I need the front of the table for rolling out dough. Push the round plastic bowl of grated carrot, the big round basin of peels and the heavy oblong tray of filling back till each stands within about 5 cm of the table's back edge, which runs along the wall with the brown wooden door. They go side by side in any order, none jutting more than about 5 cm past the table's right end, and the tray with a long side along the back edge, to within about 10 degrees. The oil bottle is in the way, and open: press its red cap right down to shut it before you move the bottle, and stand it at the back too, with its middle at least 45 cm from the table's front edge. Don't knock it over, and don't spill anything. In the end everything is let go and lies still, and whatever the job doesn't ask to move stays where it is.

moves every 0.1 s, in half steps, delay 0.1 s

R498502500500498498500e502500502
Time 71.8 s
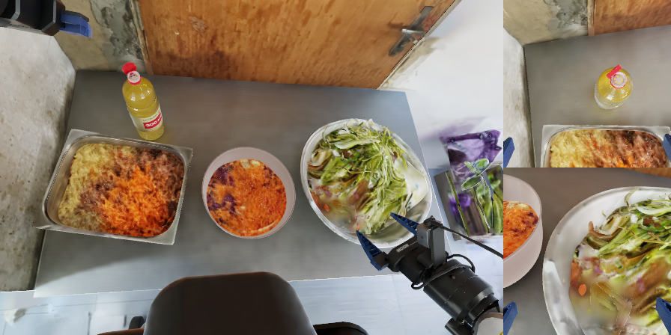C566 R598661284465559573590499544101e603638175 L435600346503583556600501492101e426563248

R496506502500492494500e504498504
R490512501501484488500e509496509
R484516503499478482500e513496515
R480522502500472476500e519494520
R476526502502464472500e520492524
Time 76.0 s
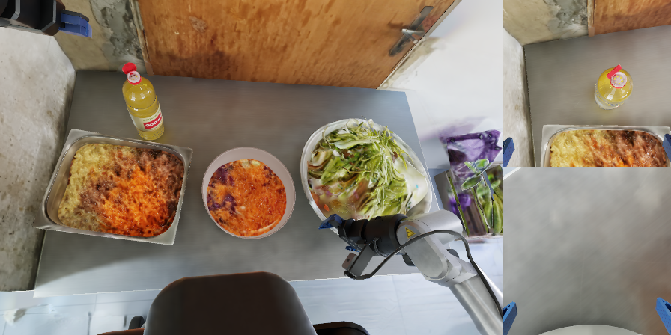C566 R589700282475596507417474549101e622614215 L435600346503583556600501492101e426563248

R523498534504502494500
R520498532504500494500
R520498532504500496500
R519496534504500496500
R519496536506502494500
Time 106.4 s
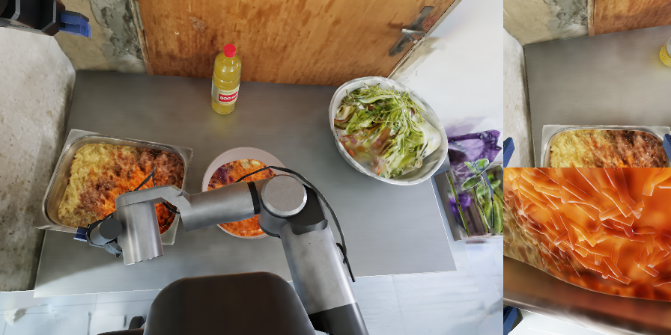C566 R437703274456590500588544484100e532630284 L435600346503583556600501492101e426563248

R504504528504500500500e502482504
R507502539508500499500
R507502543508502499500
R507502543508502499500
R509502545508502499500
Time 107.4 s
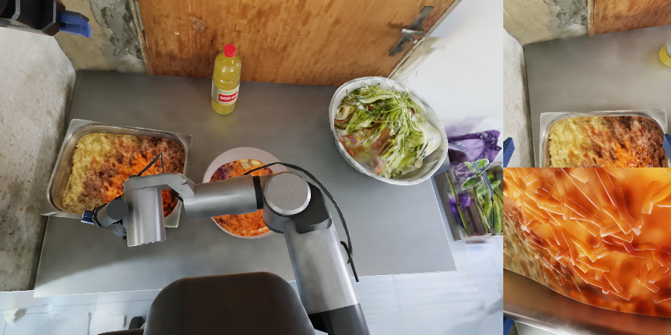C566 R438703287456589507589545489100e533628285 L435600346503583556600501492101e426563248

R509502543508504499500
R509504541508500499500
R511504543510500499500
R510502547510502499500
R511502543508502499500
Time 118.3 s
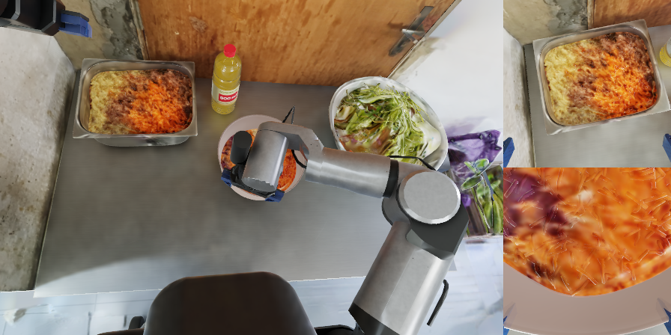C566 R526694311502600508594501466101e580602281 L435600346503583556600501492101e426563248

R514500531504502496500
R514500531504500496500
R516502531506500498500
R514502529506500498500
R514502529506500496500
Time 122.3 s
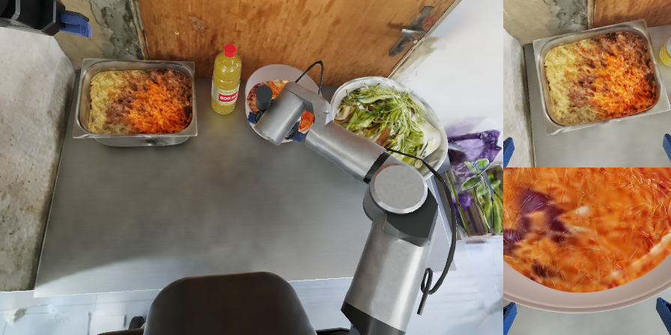C566 R544688357515591539594500465101e575606284 L435600346503583556600501492101e426563248

R481444458
R481442458
R488464477
R494486496
hold
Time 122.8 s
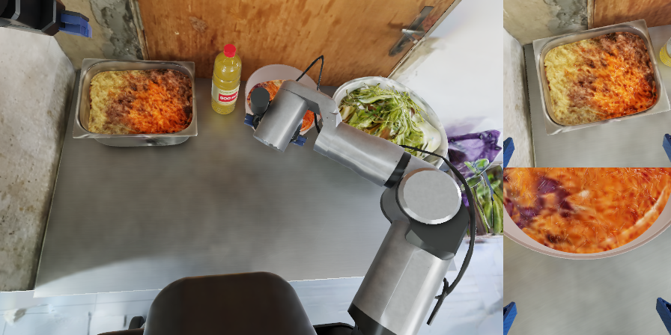C566 R541678350514591540594500466101e578599281 L435600346503583556600501492101e426563248

hold
hold
hold
hold
hold
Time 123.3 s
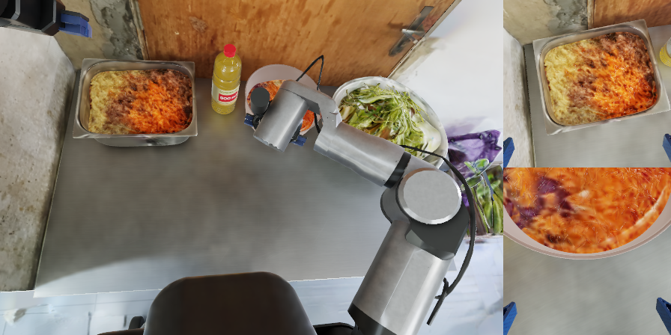C566 R541678350514591540594500466101e578599281 L435600346503583556600501492101e426563248

hold
hold
hold
hold
hold
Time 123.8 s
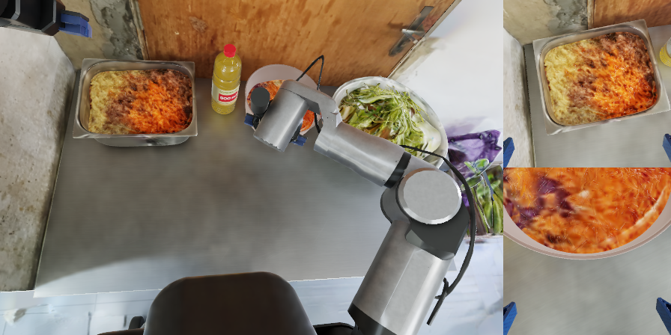C566 R541678350514591540594500466101e578599281 L435600346503583556600501492101e426563248

hold
hold
hold
hold
hold
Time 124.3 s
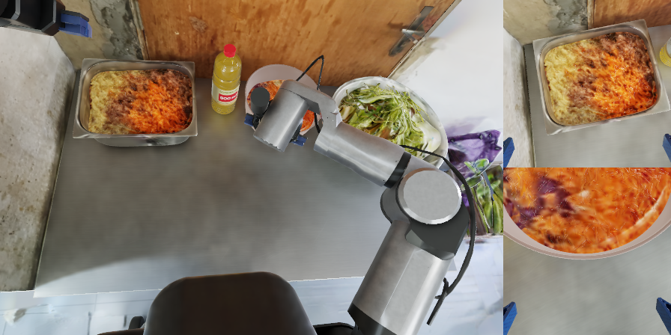C566 R541678350514591540594500466101e578599281 L435600346503583556600501492101e426563248

done
